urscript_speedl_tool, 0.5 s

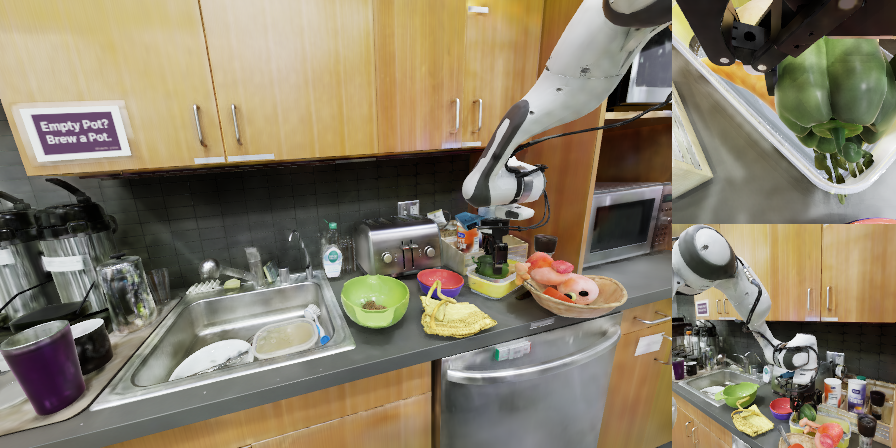R 478 330 691, 1 100 0, -29 1 -96, 77. Camera 409, -2 21 98, 100 8 0

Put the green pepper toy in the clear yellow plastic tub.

speedl(in_tool([0.000, 0.000, 0.009, -0.01, 0.00, 0.01]), a=5)
rq_move(0)
